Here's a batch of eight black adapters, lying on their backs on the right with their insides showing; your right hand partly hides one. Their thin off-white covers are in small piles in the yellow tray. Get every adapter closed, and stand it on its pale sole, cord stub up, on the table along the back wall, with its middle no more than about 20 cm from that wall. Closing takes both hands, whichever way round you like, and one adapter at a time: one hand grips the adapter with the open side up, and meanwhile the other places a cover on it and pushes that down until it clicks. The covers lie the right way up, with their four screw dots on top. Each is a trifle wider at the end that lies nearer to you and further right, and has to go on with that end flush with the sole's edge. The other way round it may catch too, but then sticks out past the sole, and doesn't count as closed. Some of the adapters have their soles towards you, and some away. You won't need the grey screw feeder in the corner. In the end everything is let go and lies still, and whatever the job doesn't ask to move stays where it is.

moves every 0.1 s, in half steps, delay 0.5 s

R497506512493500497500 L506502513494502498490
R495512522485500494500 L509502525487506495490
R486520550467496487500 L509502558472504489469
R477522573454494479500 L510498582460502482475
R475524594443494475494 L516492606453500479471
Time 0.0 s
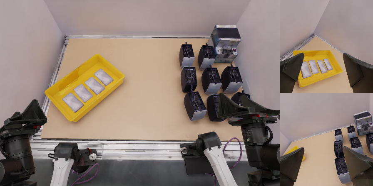C562 R572614310498483599593535508088 L406618303464481591583449522087

R477528601439494475494 L524494617451502478487
R482538603436494476500 L544504626453508477491
R489544601436496476500 L556512628454508479500
R486554598437492479500 L542526625455496482500
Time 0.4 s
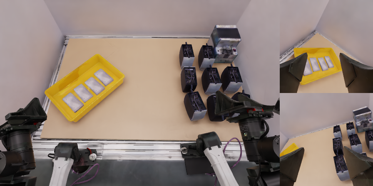C562 R571617317497497600595532503088 L406620310464494593581450528055

R476562596437486481500 L534534624457488485500
R480572591436486483500 L543544619458488487500
R486578589437486485500 L547552614461488491500
R490590584436486487500 L552562605464488494500
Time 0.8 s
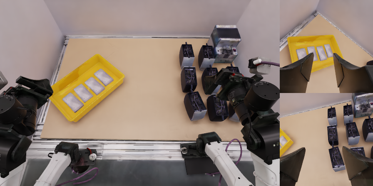C562 R568625336499535594598520493083 L414622332473527592580453537043

R493596577437486490500 L549568597465488495500
R500602575443488492500 L548576589468486498500
R502608576445490493500 L549584587470486501500
R504608571457492495500 L552598575468486504500
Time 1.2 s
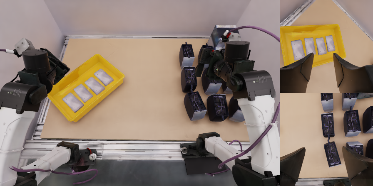C562 R565639354499569572599509493083 L421633354471555579577464553043

R504602566469494496500 L551602570469486507500
R505574541484496498500 L549606561473486508500
R506544528496498500500 L548610556475486509500
R505510519 L541604549484488508500
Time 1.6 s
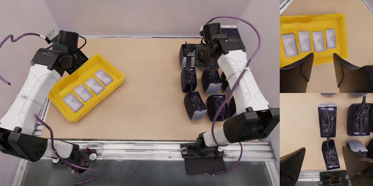C562 R563659368500590543600502496083 L431650371470571563575477562043

R504496510 L534594548491490507500
R506496502 L520580536500492506500
R504498500 L512564535509494504500
R505498498 L503554525514494503500
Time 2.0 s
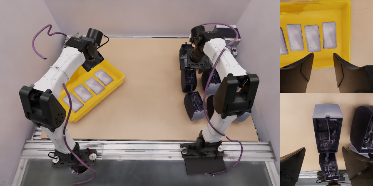C562 R563676376501597526600500498083 L441671382466582547574492567043

R505498498 L496560511509494504500
R505498498 L491554501504496506500
R503498497 L490540498501496507500
L492520499501496507500
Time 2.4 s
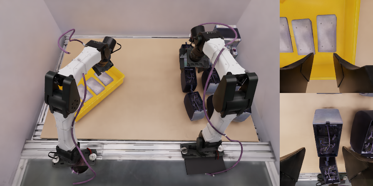C562 R563676377501596528600500498083 L446689386463585538572500569043

L491506501504496506500
L491500501504496506500
R498496499 L491498501504496506500
L491496501504496506500
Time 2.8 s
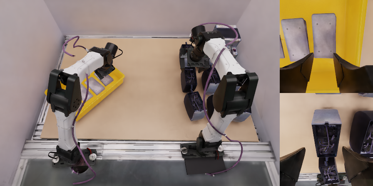C562 R564676377501596528600500498083 L446698386463585538572500569043

L491496501504496506500
L492496499502496505500
L494496498
L496496499
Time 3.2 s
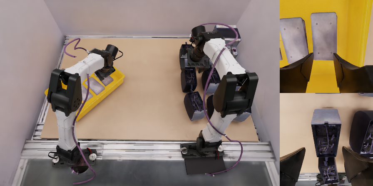C562 R564676377501596528600500499083 L446700386463585538572500569043

L499496497
L499496497
L501498498
hold
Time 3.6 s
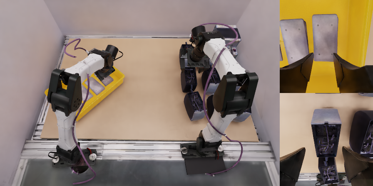C562 R564676377501596528600500499083 L445700386461583539571500571043

hold
hold
hold
hold
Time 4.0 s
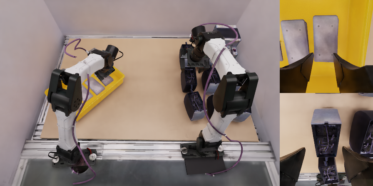C562 R564676377501596528600500499083 L444700386460583539570501571043

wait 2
L502496501
L502496501
hold
L501496503
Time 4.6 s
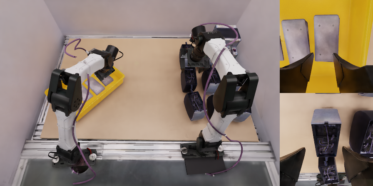C562 R564676377501596528600500499083 L444700386460583538570501571043

hold
L501496503
R504502506502500501500 L500498506
R506506513504500500500 L497500512
R505522519 L491502522
R508540523506500500500 L487506533
R508558516 L485510533
R508570512 L482520527
R508558507501500498500 L482522517
R507544505500500500500 L488518513
R504524510 L494512510
R505518509 L494512510
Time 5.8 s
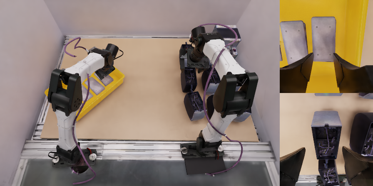C562 R564678378500596529600500498083 L445698388460582540570499571043

R505514509 L494512510
R506512507 L494512509
R507512505 L494510509
R505512504 L497508507
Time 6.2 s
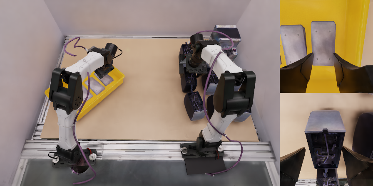C562 R565686377501596528600500498083 L443699390460583539570500571043

R505512504 L501502507
R504512501 L505500504
R502512501 L504498501
R501510498
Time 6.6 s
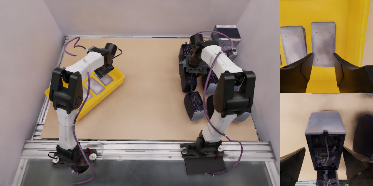C562 R565687377500596529600500498083 L442700390459583539570501571043

R500508500
R500506500
hold
hold
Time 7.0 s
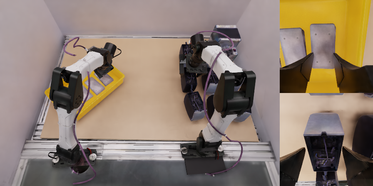C562 R565687378500596529600500498083 L442701391460583539571501570043

hold
hold
L501504498
L501506498
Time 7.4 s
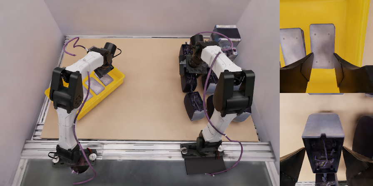C562 R565688378501596528600500498083 L443701391461583539571500570043

L501508498
L501512498
L499516497
L500518496
L499522493
L497526490
L498528488
L496530488495500502500
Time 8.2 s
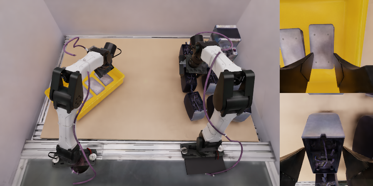C562 R565688378500596528600500498083 L443701392461583540571500570043

L498530488
L498532488495500502500
L496532488495500502500
L496532488495500502500
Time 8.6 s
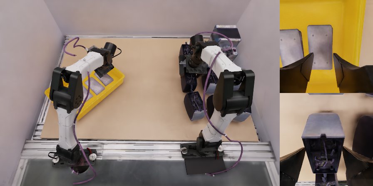C562 R565688378500596528600500498083 L443701392461583541571498570043

L496528488495500502500
L497524490495500502500
L497522490495500502500
L498522488495500502500
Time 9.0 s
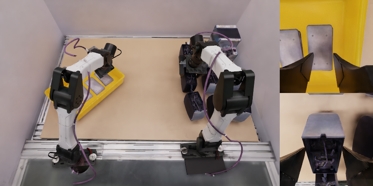C562 R565688378500596528600500498083 L443702392461582541571498570043

L498520488495500502500
L498520488
L497518490
L497514492
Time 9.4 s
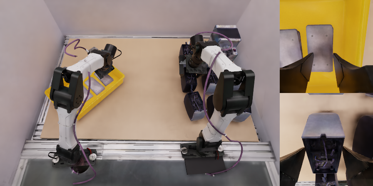C562 R565688378500596528600500498083 L443703392461582541571498570043

L500506496
L499502497
L499502497
hold
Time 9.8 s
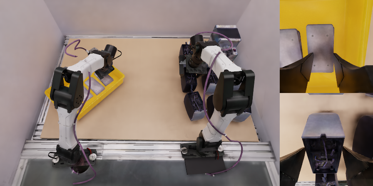C562 R565688378500596528600500498083 L443705392461583540571499570043

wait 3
L500500500
hold
L500498500
L500496500
L500494500
L501492498
L501490498
L501488498
L498486499
L498484499
L498482499
L501480498
L500478500
L500476500
R500498500500500500460 L499472502503500499500
R500498500500500500460 L501468503
R500498500500500500470 L501462503505500498500
R498498499500500500480 L502454505507500499500
R498498499500500500480 L502450505508500497500
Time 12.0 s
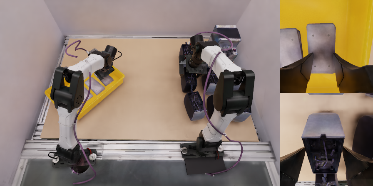C562 R565688378500596528600500498083 L443706391461583540571500570043

R498498499500500500480 L502446505508500497500
R499478497 L501446507508500497526
R499456497 L502446505508500497526
R490422498504502500490 L499450497504498500519
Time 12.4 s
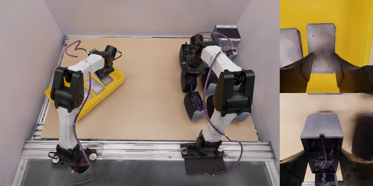C562 R566688378501596528600500498062 L443706391461583540571500570043

R483388504509504499490 L499452493500498500500
R448380518517500500490 L500454500503498499500
R413388523521498502490 L503454510508498497500
R379424505516474502490 L505458519512498496500
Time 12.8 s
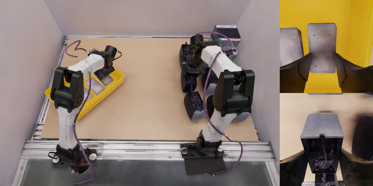C562 R566688377501596527600500498062 L442706390460583538571502570067

R362454483509452504490 L506462522513500494500
R377476457502424501490 L507464520512498496500
R394480442500402500490 L506468517512498496500
R410478434501388496490 L507468516512500496500
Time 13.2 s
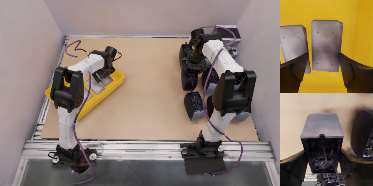C562 R561677378501596528600499499062 L441706388459584535571506570068

R419480424502380494490 L504468517512498496500
R421478417503376493490 L502468516510498496500
R420476410502374494490 L505466515510498496500
R422470410504372495490 L505466515510498496500
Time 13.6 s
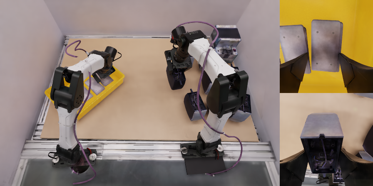C562 R543674374492596526597501524062 L441706388459584535571505570068

R426470412504372495490 L507466516510500497500
R427470413505374493490 L505466515510500497500
R429470413505374493490 L505466515510500497500
R428470417507374494490 L505468515510498497500
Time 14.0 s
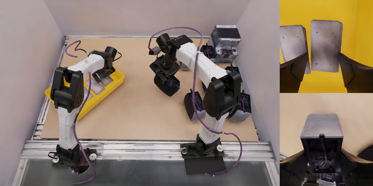C562 R528676362484598513565501576062 L441706388459584535571505570068

R425470424509376495490 L503470514510498497500
R421478434509380495490 L502480512507498499500
R421488438510386496490 L500492504
R429500446509400495490
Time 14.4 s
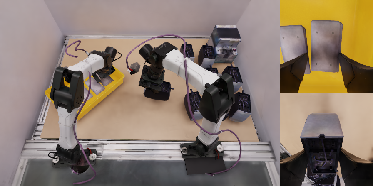C562 R515676350483599501509501600062 L441706388459584536571505570068

R438506451510410497490 L498506499
R456510465507432499490 L496506499
R469512475506450500490 L496504499
R486508488504470500490 L498504499
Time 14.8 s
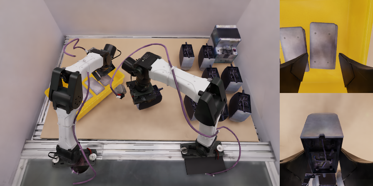C562 R501676338488599493452500588062 L442702390460583539571500571068

R497508490503480497490 L498504499
R505504493504488495490 L498504499
R509500493504492495490 L498504499
R509494495503494497490 L498504499
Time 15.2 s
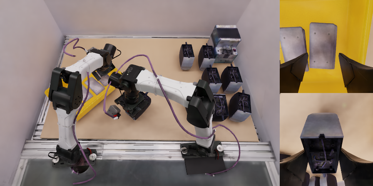C562 R492681330494599489423502564062 L442702390460583539570500571068

R508490497505494498490 L498504499
R508490497504494500490 L498506499
R508490497505494498490 L501506498
R507490499504496500490 L501506498
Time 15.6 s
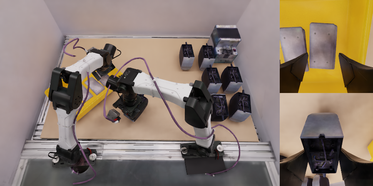C562 R491683330494599489420502560062 L442702390460583539570500571068

R506486500 L501504498
R506486500 L498504499
R506486500 L498504499
R504486500 L498504499
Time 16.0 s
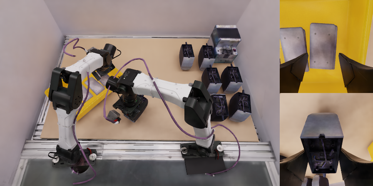C562 R491684329495599488419503558062 L442701390460583539570500571068

R504486500 L501504498
R503486499 L501504498
R503492499 L501504498
L500504500
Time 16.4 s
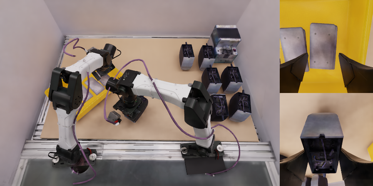C562 R491684329496599489418503557062 L442701390460583539570500571068

L498504499
L500504500
L501504498
L501504498
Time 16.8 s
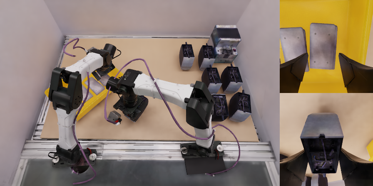C562 R492682329495599491418501557062 L442701390460583539570500571068

L501504498
L498504499
hold
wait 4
R495508502 L501502503501504498500
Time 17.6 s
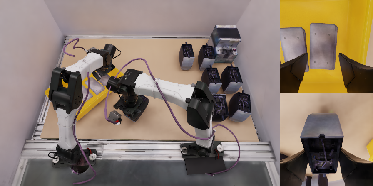C562 R492682329495599490418501557062 L442702390460583539570500571068

R491516505501500503490 L504504506503506499500
R490528504 L503510503503510499500
R490542504 L501516498501514498500
R491542505 L496520490498514499500
R491538505501500503490 L496516483496512500500
R490526504 L499502491499510497500
R490518504 L502494494500508496500
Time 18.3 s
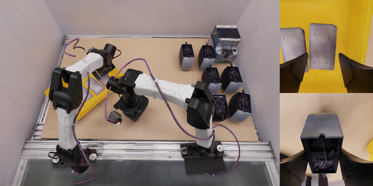C562 R492683329495599490418501557062 L442702391460582540570500571068

R493522501499500502490 L501492496501506496500
R496530499496500499490 L502490494500506496500
R497534497495500496528 L500490494500504496500
R499540497493500495528 L500490494500504496500
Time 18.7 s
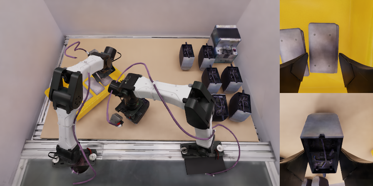C562 R493689328496599490418503557062 L441706390460582540573502568068

R501540492492500493525 L500490494500504496500
R506542485489500491500 L501488496
R509520478479500494500 L501488498
R512500470469500496500 L499490502
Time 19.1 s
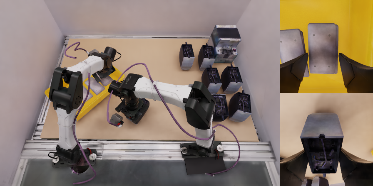C562 R493689328496599490418503557063 L441706390460582541574502567068

R503460477462514508500 L499494502
R489420489459526520500
R475418507471560529500
R473432513480586529500
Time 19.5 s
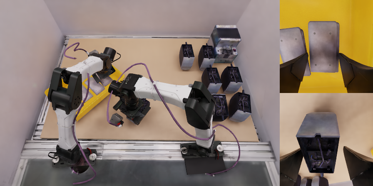C562 R493689329496599491418502557088 L442706389462583541575502566068

R479462504487610523500
R473480508492624520500
R479498509491632516500
R483508515493638512500
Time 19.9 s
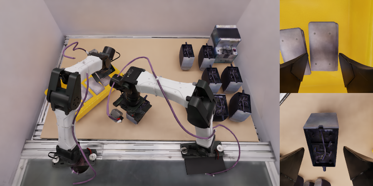C562 R493681329490598482422503562088 L442705389463583541575501566068

R487516516494638510500
R490518515494640509500
R494518510495638507500
R499520508495638502500
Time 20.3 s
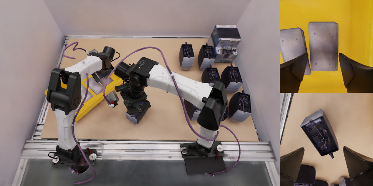C562 R493671330472595489458497591088 L442705389463583541575501566068

R507522509491636496500
R513526512487636490500
R515526517481636488500
R508526523477636487500
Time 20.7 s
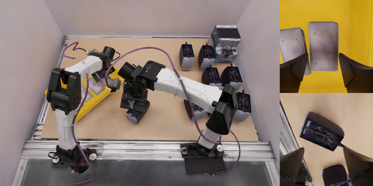C562 R496670330469595509519497598088 L442705389463583541575501566068

R507532526473638487500
R511534530472640489500
R510532530470638494500
R506530528468634498500
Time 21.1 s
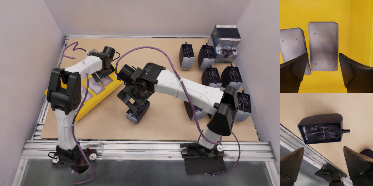C562 R498669330483596523577499564088 L442705389463583541575501566068

R500534532463620507500
R495538535455606514500
R502554544445574523500
R507568552437546533500
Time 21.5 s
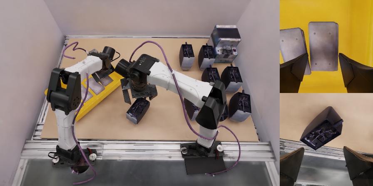C562 R499670334498598518600501507088 L442705389463583541575501566068

R507588546436524537500
R504608538436508537500
R492614514443498533500
R485610500449496531500
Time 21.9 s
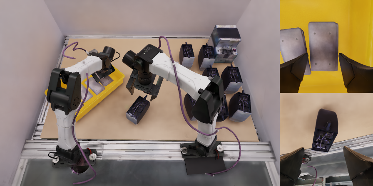C562 R501670339499600507592504460088 L442705389463583541575501566068

R487594490461496523500
R491576490468498515500
R494556493477500510500
R497544497483500506500
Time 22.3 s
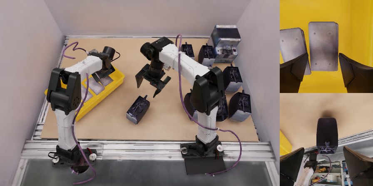C562 R507680349482596480581503442088 L442705389463583541575501566068

R498538495485500505500
R496538494486500503500
R498538495486502503500
R499538493485502500500
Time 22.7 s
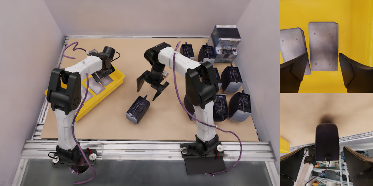C562 R506688348476591467582502443088 L442705389463583541575501566068

R500534494487502501500
R499522497491502501500
R498508499
R497496501
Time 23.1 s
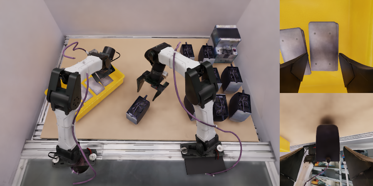C562 R506689348475591467583503444088 L442705389463583541575501566068

R498496499
hold
hold
hold
